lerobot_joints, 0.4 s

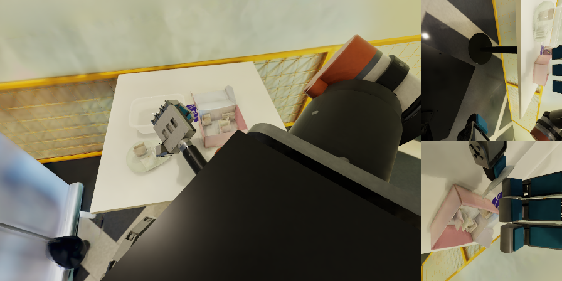R joints 108 -95 29 97 100 80 27, 493 -359 112, -1 -67 -74, -63 58 -52, 0, tips -98 -73 130, -82 -84 114, -50 -87 92, -26 -103 87. L joints -69 -85 -43 86 -143 -45 -35, 213 1 73, -7 -47 -88, 78 -57 25, 143, tips -105 37 147, -156 203 128, -126 220 127, -95 236 126. Torso joints 497. Base. Head -52 53. Camera 104 -52 690, 38 -47 -80, -79 -62 -1
{"right_j1.pos": 108.4, "right_j2.pos": -94.7, "right_j3.pos": 29.4, "right_j4.pos": 96.8, "right_j5.pos": 100.4, "right_j6.pos": 80.2, "right_j7.pos": 26.7, "right_grip.pos": 0, "right_thumb_x.pos": -97.7, "right_thumb_y.pos": -73.3, "right_thumb_z.pos": 130.2, "right_index_x.pos": -81.7, "right_index_y.pos": -84.3, "right_index_z.pos": 114.0, "right_middle_x.pos": -50.1, "right_middle_y.pos": -87.4, "right_middle_z.pos": 91.7, "right_ring_x.pos": -26.2, "right_ring_y.pos": -103.2, "right_ring_z.pos": 87.2, "left_j1.pos": -68.5, "left_j2.pos": -84.7, "left_j3.pos": -43.1, "left_j4.pos": 86.1, "left_j5.pos": -143.1, "left_j6.pos": -44.7, "left_j7.pos": -35.1, "left_grip.pos": 99, "left_thumb_x.pos": -105.0, "left_thumb_y.pos": 36.6, "left_thumb_z.pos": 146.9, "left_index_x.pos": -155.7, "left_index_y.pos": 202.7, "left_index_z.pos": 128.4, "left_middle_x.pos": -125.9, "left_middle_y.pos": 220.0, "left_middle_z.pos": 127.4, "left_ring_x.pos": -95.3, "left_ring_y.pos": 235.8, "left_ring_z.pos": 126.0, "t1.pos": 496.9, "forward.pos": 0.0, "left.pos": 0.0, "turn_left.pos": 0.0, "pan.pos": -52.0, "tilt.pos": 53.4}

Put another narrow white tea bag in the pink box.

{"right_j1.pos": 108.9, "right_j2.pos": -95.0, "right_j3.pos": 30.2, "right_j4.pos": 100.9, "right_j5.pos": 101.6, "right_j6.pos": 80.3, "right_j7.pos": 22.3, "right_grip.pos": 0, "right_thumb_x.pos": -98.1, "right_thumb_y.pos": -73.7, "right_thumb_z.pos": 129.8, "right_index_x.pos": -81.8, "right_index_y.pos": -84.5, "right_index_z.pos": 114.3, "right_middle_x.pos": -50.2, "right_middle_y.pos": -87.6, "right_middle_z.pos": 92.0, "right_ring_x.pos": -26.3, "right_ring_y.pos": -103.5, "right_ring_z.pos": 87.6, "left_j1.pos": -68.5, "left_j2.pos": -84.7, "left_j3.pos": -43.1, "left_j4.pos": 86.1, "left_j5.pos": -143.1, "left_j6.pos": -44.7, "left_j7.pos": -35.1, "left_grip.pos": 99, "left_thumb_x.pos": -105.5, "left_thumb_y.pos": 36.7, "left_thumb_z.pos": 146.8, "left_index_x.pos": -155.5, "left_index_y.pos": 202.4, "left_index_z.pos": 128.6, "left_middle_x.pos": -125.8, "left_middle_y.pos": 219.9, "left_middle_z.pos": 127.5, "left_ring_x.pos": -95.6, "left_ring_y.pos": 236.2, "left_ring_z.pos": 125.8, "t1.pos": 496.9, "forward.pos": 0.0, "left.pos": 0.0, "turn_left.pos": 0.0, "pan.pos": -51.9, "tilt.pos": 53.3}
